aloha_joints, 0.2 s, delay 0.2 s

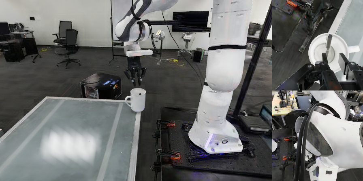R joints -21 8 -20 -129 12 113 13, 340 -247 167, -19 38 -90, 89 46 1, 27. Camera 267 599 580, 8 -88 -47, -100 -10 1
[-0.368, 0.133, -0.351, -2.259, 0.207, 1.973, 0.229, 0.31]

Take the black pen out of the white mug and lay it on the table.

[-0.358, 0.154, -0.342, -2.311, 0.232, 2.043, 0.228, 0.31]
